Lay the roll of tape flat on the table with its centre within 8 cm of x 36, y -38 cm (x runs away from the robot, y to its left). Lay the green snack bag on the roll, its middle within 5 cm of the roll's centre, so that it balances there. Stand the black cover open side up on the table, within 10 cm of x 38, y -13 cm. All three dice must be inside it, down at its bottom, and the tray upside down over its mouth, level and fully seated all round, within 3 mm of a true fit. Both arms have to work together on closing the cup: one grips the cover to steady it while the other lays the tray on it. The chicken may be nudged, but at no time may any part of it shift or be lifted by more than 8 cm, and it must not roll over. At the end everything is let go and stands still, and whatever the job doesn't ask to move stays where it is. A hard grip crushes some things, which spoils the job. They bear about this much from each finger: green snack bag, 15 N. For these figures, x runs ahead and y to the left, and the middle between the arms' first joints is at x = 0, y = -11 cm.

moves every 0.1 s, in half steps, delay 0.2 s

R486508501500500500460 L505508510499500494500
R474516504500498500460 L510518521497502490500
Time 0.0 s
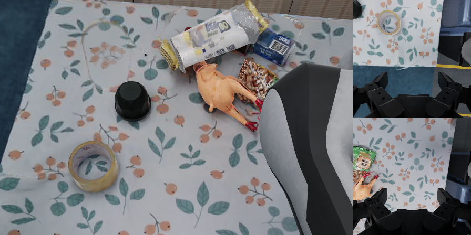C562 R551643309500600502493502400085e540560189 L425647314499600498492497400085e415560199

R453530508500498500462 L518534539496504482500
R443538511500498500472 L524540548496504478500
R443536511500498500482 L524536546496504476500
R445534511500498500492 L522534544494504478500
R445534511 L524536548496504476500
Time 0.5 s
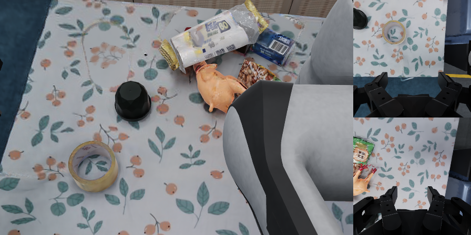C562 R541649310500600502495502400048e540559192 L429654322512599495489496401085e414556210

R439540512498498500500 L525540552496506476500
R461526508 L515526533497504484500
R463522509500498500500 L517522533497502486500
R453526510 L524526538496504480500
R435540512500496500500 L525544550496504474500
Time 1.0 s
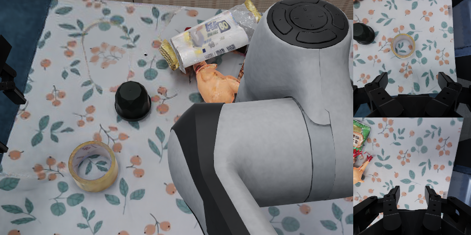C562 R528658312500600501497501400044e540556199 L434663332529595490484495401085e414553230

R459530508 L513532537497502484500
R467522509 L517522533499502486500
R453524508500498502500 L523522536496504480500
R433540512 L523542550494506474500
R459530510 L511534537497504484500
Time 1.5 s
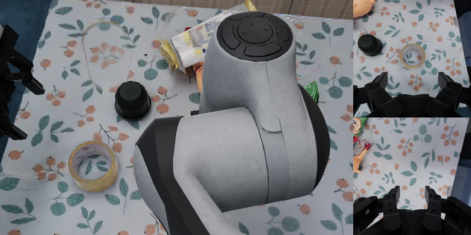C562 R516665314500600502499502400044e539555206 L440670341545589487481495402085e416553246

R465522511498498500500 L517522535499502484500
R453524508 L521518534496504480500
R433540510 L523542550494504476500
R459530510500498500500 L514536539497504486500
R467524511 L517522533499504484500
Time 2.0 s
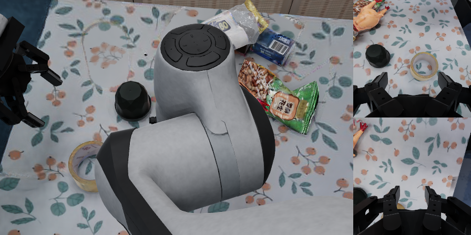C562 R502673316500600501501501400044e537553217 L445679351559579482477495403085e419559265

R457524510 L521516534496504478500
R435540510500496500500 L523540550494504474500
R459528510 L513538537497504484500
R467522511 L519524534497502484500
R457526510500498498500 L520516538496502480500
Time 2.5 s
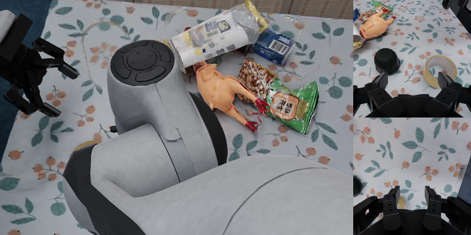C562 R490681318499600501504501400044e534553230 L449688361571567477472496404085e421570284

R435542510 L521540550496504476500
R459530510 L513538535497504484500
R467522513500498500500 L519522530497504486500
R455524510 L521518534496504482500
R433540510500496500500 L524540546496504478500
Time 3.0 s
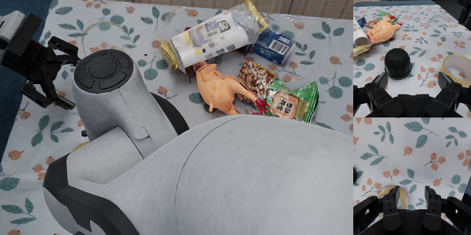C562 R479688320499600500506500400044e531555243 L454696370580554473470497405085e419584299

R459530510 L513540531497502484500
R473520513 L514522517499502492500
R473516509 L515510507500502496500
R460524506500498498500 L518524504500500496500
R468524507 L514530505497500494500
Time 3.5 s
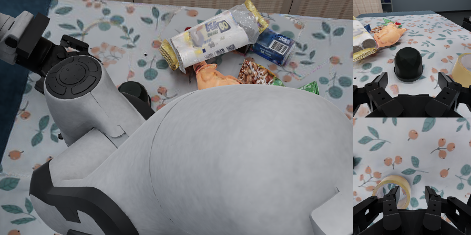C562 R468694322499600501508501400044e529559253 L458702377585544470467499406085e417597307

R481514510 L509520507
R484510505 L507508507
R486510503 L506508501
R488510505 L508512497
R488510505500498500500 L506514497
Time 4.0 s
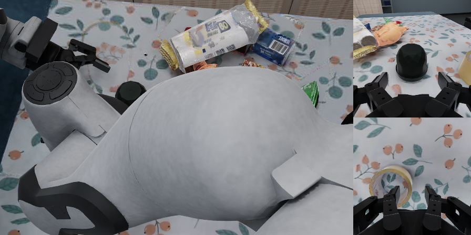C562 R461699323500600500509500400044e526562259 L461707378586541469467499406085e417601309

R488508503 L506512499
R486508503 L506510499
R492506503 L506508499
R496504502 L504506500
hold
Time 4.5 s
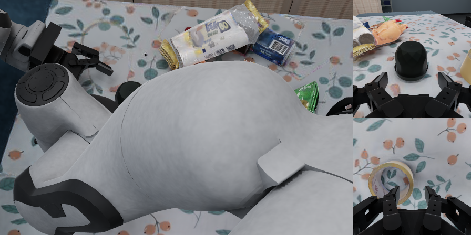C562 R458701323500600500510500400044e524564262 L463710377586541469467499406085e417603310

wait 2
R502510502 L508504499
R502516502 L516506497
R500530504 L533514491
R500538504 L545520488
R500542504 L547522488502500498500
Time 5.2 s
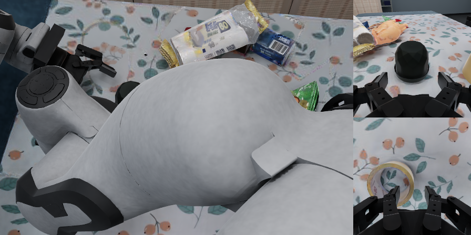C562 R458703324500600500510500400044e524565263 L465711377586541469467499406085e418603310

R500538502 L537518491
R498522502 L518508494
R498518502 L514506495
R498518502 L517506492
R500522500 L519508492
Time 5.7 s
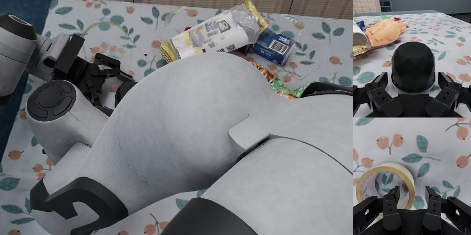C562 R458711324500600500510500400044e522569269 L474715374586540469467500406085e421604310

R498514500 L516506495
R500506502 L510504497
R500504502 L512506495
R500506502 L514506495
R498504500 L512506497
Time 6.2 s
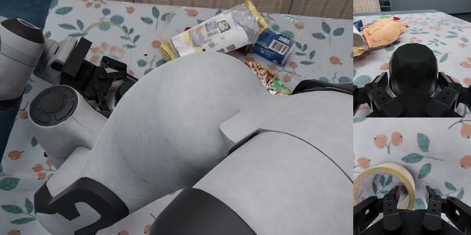C562 R458715324500600500510500400044e521571270 L478717373586540470467500406085e423604310

L508504497
L504504498
hold
hold
hold
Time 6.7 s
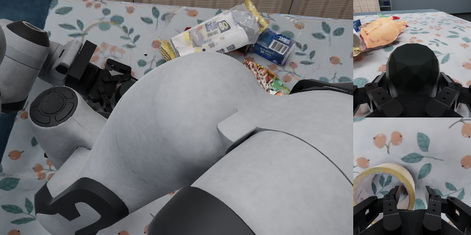C562 R458715324500600500510500400044e520571271 L480718372586540470467500406085e424604310

hold
R500502500498500500460 L500500500500500500460
R500502502498500500460 L500500500500500500460
R500502500498500500460 L500500500500500500460
R500500500500500500469 L502500500500500500460
R500500498500500500479 L502500500500500500460
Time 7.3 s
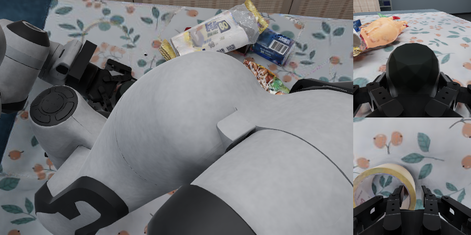C562 R458715324500600500510500400026e520571271 L480718372586540470467500406082e424604310

R502500498500500500489
R502490498500500500489 L500498500
R502478500500500500489 L500494500
R518454498 L500480500
R534440497 L500468500
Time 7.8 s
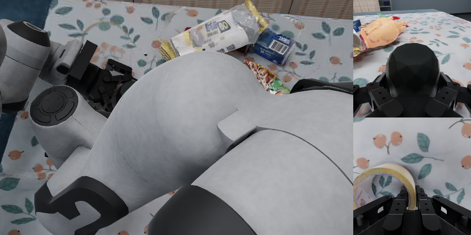C562 R458715324500600500510500400011e521570270 L480718372586540470467500406082e424604310

R532456495 L500472498
R536470495 L500476496
R547478492498502500490 L498476496
R566468494 L498466498
R570474492502504500490 L499462494
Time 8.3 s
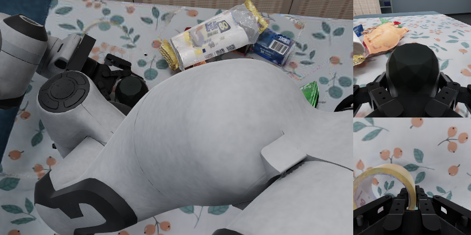C562 R466704323500600500509500400011e526564262 L480712372587540470467501406082e424600308

R563490488500508502490 L501468488
R567500490500508502490 L503470486
R542496498 L501480490
R540494496502506500490 L503476486
R550498493500508500490 L504474480
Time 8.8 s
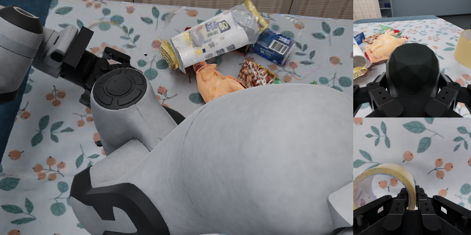C562 R484701321500600499504499400011e532558252 L481704371587540470467501406082e423594305

R576502493500510500490 L506464475
R550500497502506502490 L505474486
R542500496502504500490 L504480482
R552500493500508500490 L508480475498502496490
R576500493500510500490 L509470467
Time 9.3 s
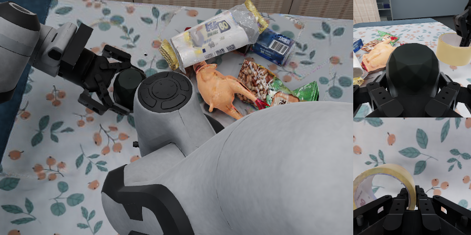C562 R497701320500600500497500400011e534556247 L482698367586540470467500406082e424587301

R550498497 L506476481
R540498494502506500490 L506482473497500494490
R550500493502508500490 L513486463495502488490
R576500493502510500490 L514482451493502485490
R550500497502506500490 L507484471497502490490
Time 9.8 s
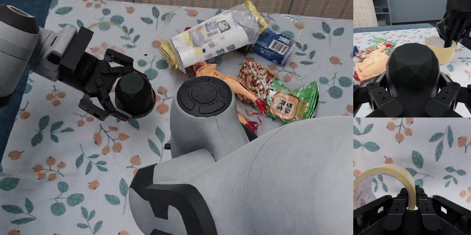C562 R511701318500600499490499401011e536555243 L484693360588536468465500406082e423583298

R542500496500504500490 L507484471497502490490
R552500495500508500490 L512484461495504486490
R578500493500510500490 L515482446493504485490
R550498497 L507488467495502490490
R540502496502504502490 L507484471497502490490
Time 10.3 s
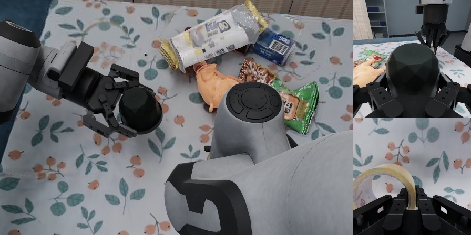C562 R527702316501600499482499402011e539554241 L487690349590524464463499407082e422582297

R550504495502506502490 L512482461495502486490
R576506493502508500490 L515482446492502483490
R548502498 L507488467497502490490
R532508499 L506486477497502492490
R532514497 L506486477497502490490
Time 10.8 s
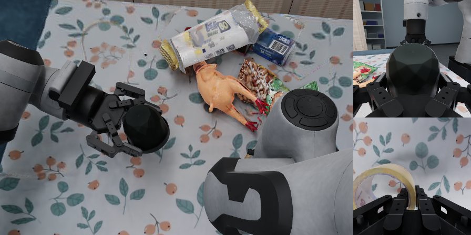C562 R542703314500600500476500403011e542554240 L491687339591512461461499408082e421581296

R544516496500502500490 L509488467495502490490
R536512499 L506492477497500492490
R522506502 L505490484497502494490
R518506502 L503490488497502494490
R518508502 L501494488
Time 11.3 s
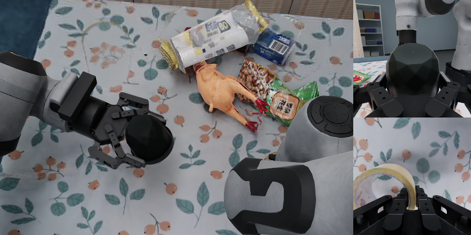C562 R550706313500600499475499403011e544554242 L492684333591505459459499409082e421581296

R516508503 L501494490500500496490
R514506503 L501494490
R514506501 L503492490498500496490
R514506503 L503492492
R510504503 L501494494500500496490
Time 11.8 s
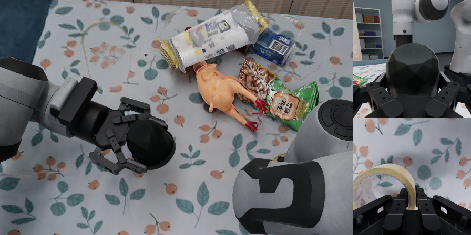C562 R554708312500600499475499403011e545555244 L493684330591502459459499409082e421581296

R506502503 L500496498
hold
hold
hold
hold
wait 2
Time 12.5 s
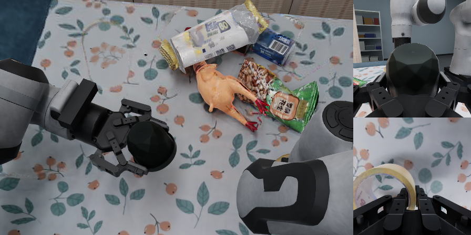C562 R555708312500600500475500403011e546555246 L493683329591500459459500409082e421580296

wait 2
R500504500
R500510500
R500518500
R502520502
R502516502502502500490
R500508502
R500506500
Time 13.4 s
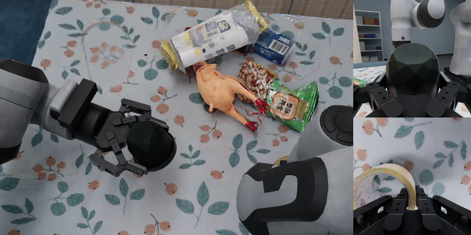C562 R555712313500600500475500403011e547557249 L493683329591500459459500409082e421580296

R500510498
R500514500
R500512500
R500508502
hold
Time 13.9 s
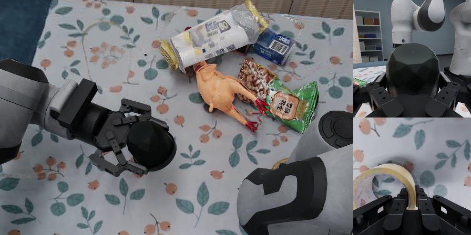C562 R556715313500600500475500403011e548558253 L493683329591500459459500409082e421580296

hold
hold
hold
R498498500500500500525
R498498500500500500525
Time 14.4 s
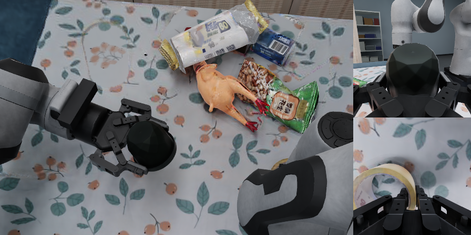C562 R556715313500600500475500403011e548558254 L493683329591500459459500409082e421580296

R500498500500500500525
R500498498500500500516
R500482498500500500506
R498464498
R490444499501500506540
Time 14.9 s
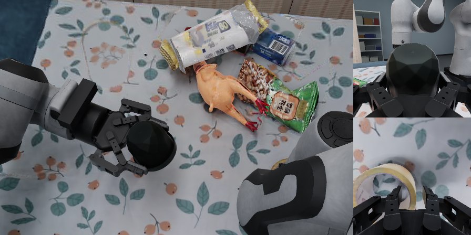C562 R556715313500600501475501403036e548558252 L493683329591500459459500409082e421580296

R484440499503500514540
R472454503508502525540
R464470505511502531540
R457482508513502535531
R459480510513502535522
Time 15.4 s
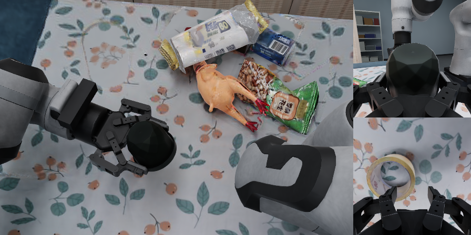C562 R552702314488599505473502404059e544554238 L493683329591500459459500409082e421580296

R461476510513502535512
R461476510513502535500
R461478510513502535500
R461478510513504535500
R461478510513504533500
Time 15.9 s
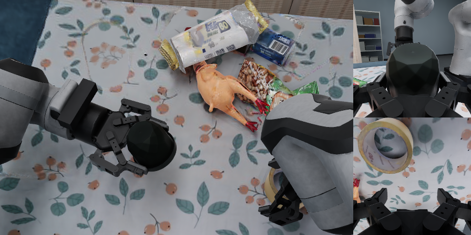C562 R541696316458589516470503405085e544553234 L493683329591500459459500409082e421580296

R461476510515502533500
R461478510513502533500
R463478511513504533500
R465480511513504533500
R465480511513504535500
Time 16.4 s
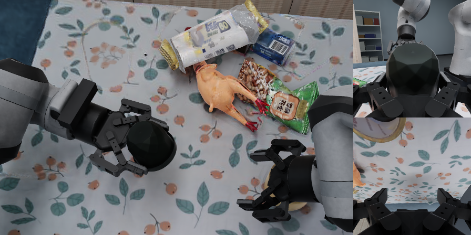C562 R530690318433570527466504406085e546553234 L493683329591500459459500409082e421580296

R465480509513504535500
R465480511513504533500
R465480511513504533500
R465478511513504533500
R467480509515504533500
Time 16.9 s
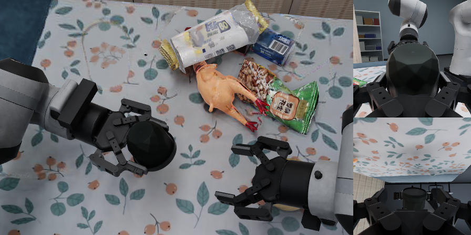C562 R519684320416542535462502408085e549555242 L493683329591500459459500409082e421580296

R465480509515504533500
R465480511513504531500
R469484513511502527500
R479492510508502517500
R483496512505502510500
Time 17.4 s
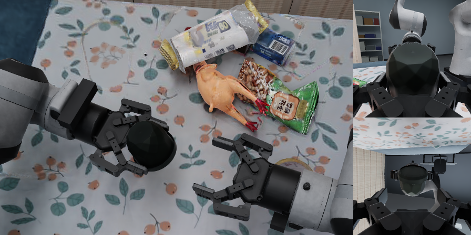C562 R510677322409511541459501409085e551559254 L493683329591500459459500409082e421580296

R483498510503502506500
R481496510
R485500509502502504500
R487500509
R492502505
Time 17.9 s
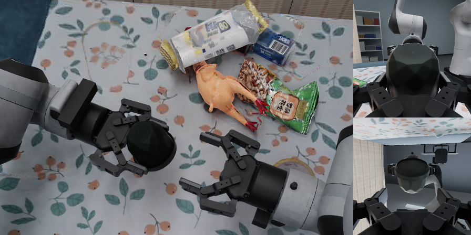C562 R505676324409502542458500409085e551561260 L493683329591500459459500409082e421580296

R491502507
R491502509
R485502509
R490502505
R498502504
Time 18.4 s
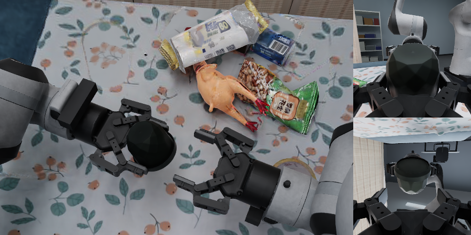C562 R501675325409501542458501409085e550562261 L493683329591500459459500409082e421580296

R502502504
R502502504
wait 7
R494500503500500502500
R486500505
R471498513
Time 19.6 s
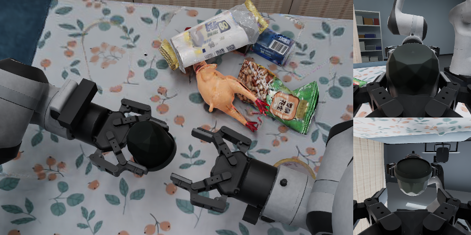C562 R501676326409501542458501409085e550562261 L493683329591500459459500409082e421580296

R459496518
R453498518
R463500515
R481500510
R485500509
